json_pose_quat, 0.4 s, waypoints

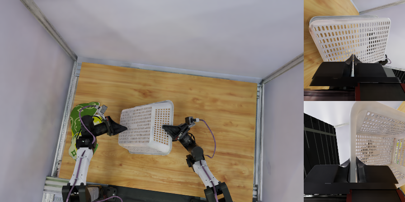R 384 -6 284, 62 74 26, -5 37 -93, 12. L 361 197 191, 49 -82 -30, -6 -38 92, 0. Camera 263 39 1414, 20 3 -98, 13 -99 0
{"right": {"position": [0.384, -0.006, 0.284], "rotation": [0.776, -0.537, 0.286, -0.166], "gripper": 0.012}, "left": {"position": [0.361, 0.197, 0.191], "rotation": [0.546, 0.798, 0.118, 0.227], "gripper": 0.000}}

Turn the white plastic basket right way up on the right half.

{"right": {"position": [0.388, -0.007, 0.291], "rotation": [0.784, -0.517, 0.294, -0.177], "gripper": 0.000}, "left": {"position": [0.369, 0.182, 0.198], "rotation": [0.534, 0.795, 0.130, 0.257]}}
